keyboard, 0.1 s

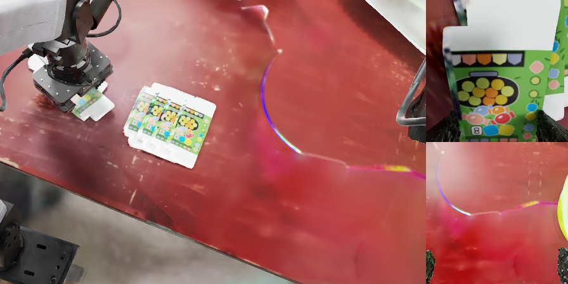R 334 394 184, 14 88 45, 96 -1 -28, 94. L -127 677 326, -2 100 1, 65 1 76, 59. Camera 705, 14 93 35, 99 -15 0

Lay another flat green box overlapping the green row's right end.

L> d25 r2 s8 e6 x6
